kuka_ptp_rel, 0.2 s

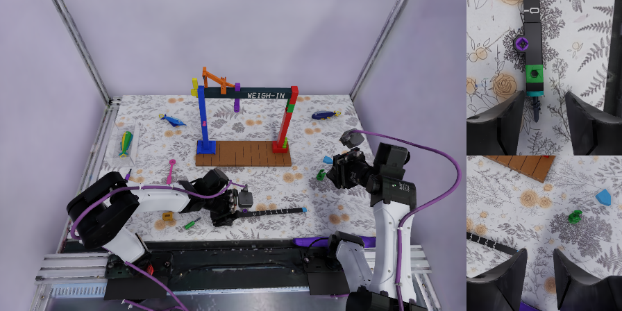R joints -18 41 49 -52 -32 -27, 212 -294 211, 75 31 -59, 39 -92 0, 31. L joints -53 87 36 -4 24 27, 151 19 25, 0 -67 -75, -100 -4 3, 45. Camera -199 42 899, 57 -4 -82, -3 -100 2

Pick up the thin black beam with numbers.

L: PTP_REL {A1 -0.17, A2 0.94, A3 0.11, A4 0.98, A5 -0.19, A6 -0.46}
L: GRIP(46.1)
